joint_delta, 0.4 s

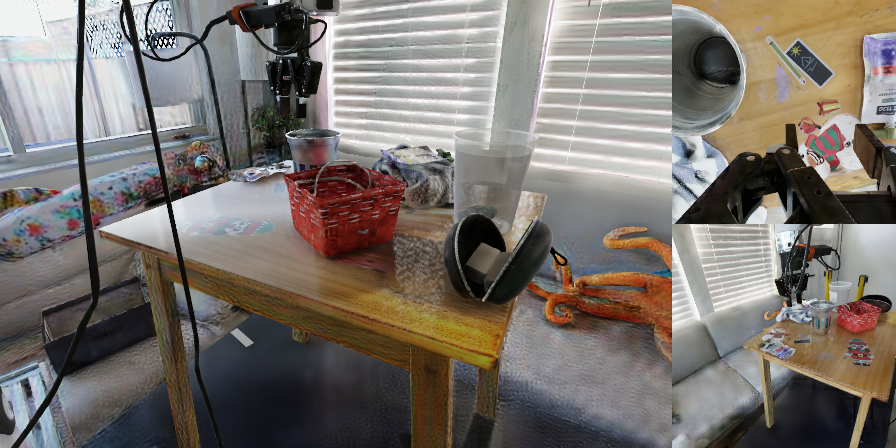R joints -7 15 30 -92 -7 103 22, 582 212 148, -7 1 -100, -5 100 1, 46. Camera 106 -439 248, 61 69 -39, 74 -67 -2

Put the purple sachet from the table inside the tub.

R594675492700434423549499
